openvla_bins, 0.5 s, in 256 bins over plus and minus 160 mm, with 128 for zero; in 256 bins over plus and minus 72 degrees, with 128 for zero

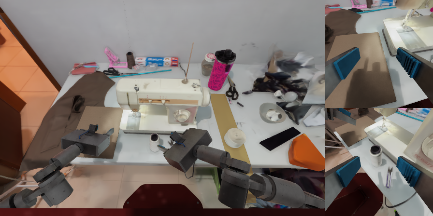R 21 132 614, -52 0 86, 69 -58 42, 70. L -266 97 702, 17 -26 95, 98 16 -13, 69. Base. Camera 732, 0 -59 -81

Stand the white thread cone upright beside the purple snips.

137 124 120 128 128 128 241 128 128 128 128 128 128 243 128 128 128
